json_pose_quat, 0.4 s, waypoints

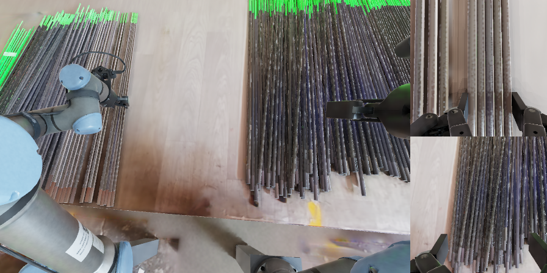R 379 -355 428, 49 3 -87, 2 -100 -2, 88. L 601 317 16, 26 2 -97, 8 -100 0, 48. Camera 163 -100 796, 38 5 -93, 6 -100 -3
{"right": {"position": [0.379, -0.355, 0.428], "rotation": [0.011, -0.967, -0.009, -0.254], "gripper": 0.088}, "left": {"position": [0.601, 0.317, 0.016], "rotation": [0.004, -0.991, -0.040, -0.130], "gripper": 0.048}}

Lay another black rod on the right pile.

{"left": {"position": [0.612, 0.297, 0.076], "rotation": [0.003, -0.991, -0.040, -0.128], "gripper": 0.009}}
